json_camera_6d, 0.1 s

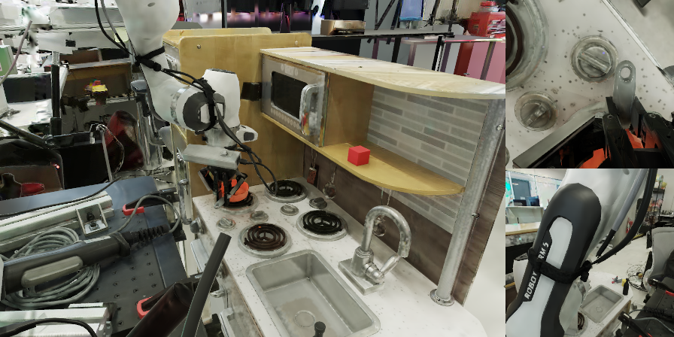R -81 86 959, -3 92 40, -95 -15 28, 19. Camera 534, 0 -91 -42
{"arm": {"position": [-0.081, 0.086, 0.959], "rotation": [-0.319, 0.374, -0.871, -0.947, -0.151, 0.282], "gripper": 0.019}}

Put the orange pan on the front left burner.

{"arm": {"position": [-0.075, 0.090, 0.967], "rotation": [-0.332, 0.362, -0.871, -0.943, -0.137, 0.302], "gripper": 0.000}}
